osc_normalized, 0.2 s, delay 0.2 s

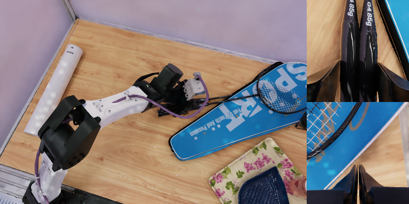R 486 -469 31, 38 -11 -92, -29 -96 0, 0. L 441 -39 33, 28 -71 -65, -90 -44 9, 50. Camera 145 6 745, 36 10 -93, 28 -96 0

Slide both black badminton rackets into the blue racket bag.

[0.000, 0.000, 0.000, 0.000, 0.000, 0.000, 1.00, 0.019, -0.023, -0.004, 0.000, -0.001, -0.005, -0.03]
